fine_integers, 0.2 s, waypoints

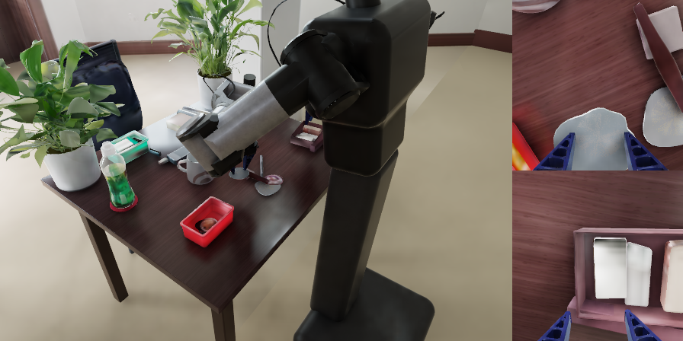R 268 -290 102, 12 19 -98, 16 -97 -17, 42. L 295 110 99, 16 -6 -99, -38 -92 0, 40. Camera -315 841 843, 47 -63 -62, -81 -59 0
26828,-29022,10242,-29474,-2244,-1987,4226,29549,10954,9948,30407,-6020,2586,3999

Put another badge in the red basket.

26801,-29009,10246,-29475,-2230,-1959,4124,29784,11016,10753,30414,-6006,2724,2100
